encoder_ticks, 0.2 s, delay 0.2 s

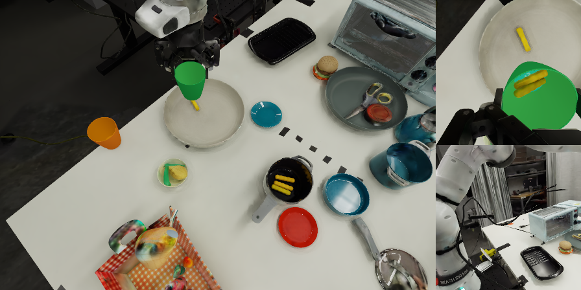R joints 9 41 -67 -114 45 124 -33, 368 -474 187, -1 -2 -100, 73 68 -2, 77. Camera 699 -755 654, -29 34 -89, 76 65 0
2149,2510,1285,753,2561,3462,1672,77

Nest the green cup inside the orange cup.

2012,2559,1328,857,2578,3411,1670,37
